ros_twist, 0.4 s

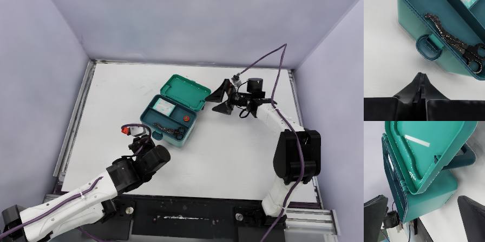R 456 -103 130, 33 85 -41, 1 -44 -90, 91. L 245 139 165, 81 12 -58, 31 -92 24, 0. Camera 49 10 866, 39 2 -92, 5 -100 0

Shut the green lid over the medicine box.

right_twist: {linear: {x: 0.015, y: -0.021, z: -0.099}, angular: {x: 0.08, y: 0.07, z: -0.07}}
right_gripper: {position: 0.092}
left_twist: {linear: {x: -0.001, y: 0.000, z: 0.001}, angular: {x: 0.00, y: 0.00, z: -0.01}}
left_gripper: {position: 0.000}
